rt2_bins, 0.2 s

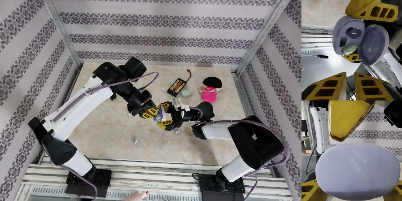R 212 -4 244, -17 98 10, 99 17 1, 58. L 189 21 300, -17 -63 -76, 42 -74 52, 7. Camera -122 17 837, 57 2 -82, 5 -100 1

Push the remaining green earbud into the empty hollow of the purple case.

0 127 126 132 128 127 129 115 126 137 126 132 123 120 161
